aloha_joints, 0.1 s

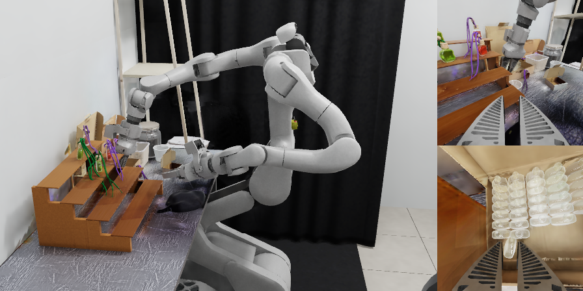R joints -7 -11 -95 -58 146 -29 -53, 375 71 32, 29 19 -94, -3 -98 -21, 29. L joints 141 12 -25 -148 -13 24 -37, 116 193 124, 78 -47 -40, -52 -86 0, 29. Base. Camera -364 1774 831, 17 -92 -34, -98 -19 0
[2.458, 0.209, -0.441, -2.585, -0.228, 0.424, -0.654, 0.24, -0.121, -0.187, -1.651, -1.017, 2.556, -0.510, -0.923, 0.24, 0.000, 0.000, 0.000]

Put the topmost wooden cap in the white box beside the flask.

[2.458, 0.209, -0.441, -2.585, -0.228, 0.424, -0.654, 0.25, -0.146, -0.209, -1.613, -1.057, 2.612, -0.400, -0.979, 0.26, 0.000, 0.000, 0.000]
